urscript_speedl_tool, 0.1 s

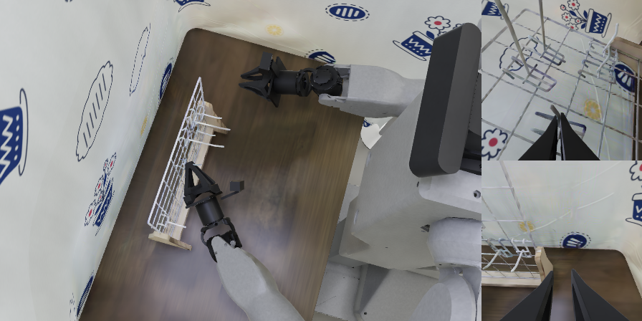R 6 1160 505, -90 38 20, 23 4 97, 20. L -126 1194 296, -40 -18 90, 25 92 29, 3. Camera 1431, 0 97 25, 100 0 0

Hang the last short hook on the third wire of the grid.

speedl(in_tool([0.000, 0.000, 0.000, 0.00, 0.00, 0.00]), a=5) # right
rq_move(198) # right
speedl(in_tool([-0.031, 0.061, -0.012, 0.00, 0.00, 0.00]), a=5) # left
rq_move(255) # left
